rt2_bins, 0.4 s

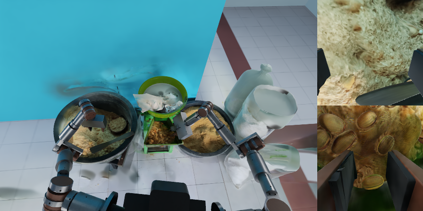R 483 -31 626, -5 51 -86, 93 33 14, 27. L 461 452 622, 0 1 -100, 2 -100 -1, 72. Camera -90 40 1741, 57 3 -82, 9 -100 3

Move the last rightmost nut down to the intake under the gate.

0 132 128 123 128 128 128 158 128 128 128 128 128 128 0
